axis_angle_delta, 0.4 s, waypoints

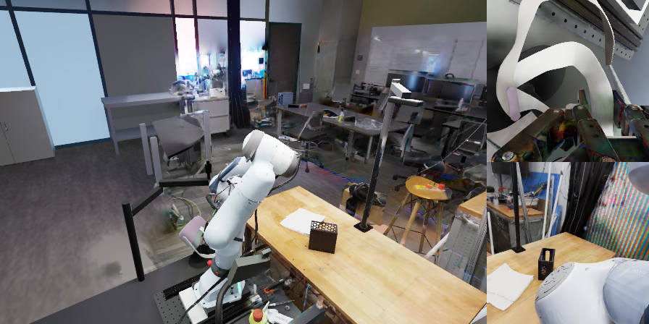R -2 233 118, -65 -13 -75, -66 -39 64, 28. Camera -408 -792 1020, 47 78 -40, 86 -52 0

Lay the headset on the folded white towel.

position: 0.2 -0.1 0.4; rotation: -0.81 -0.53 0.23 0.7; gripper: 0.0
